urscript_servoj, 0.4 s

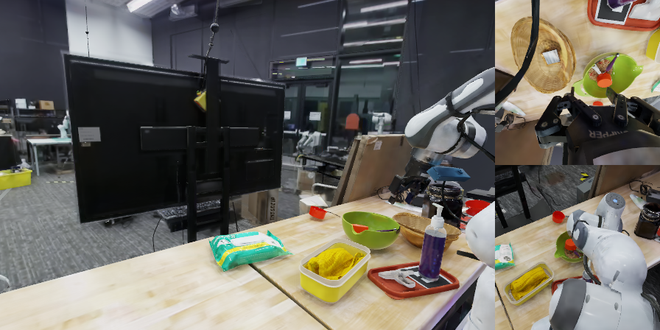R joints -13 -28 -37 -152 -5 144 -28, 324 -319 165, 33 -3 -94, 30 95 7, 76. Camera -20 613 429, 79 -59 -18, -60 -80 3
servoj([-0.2236, -0.4862, -0.6483, -2.6575, -0.0832, 2.5095, -0.4828])
rq_move(39)

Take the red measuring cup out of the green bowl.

servoj([-0.2292, -0.2985, -0.3760, -2.5679, -0.0663, 2.4849, 0.0939])
rq_move(40)
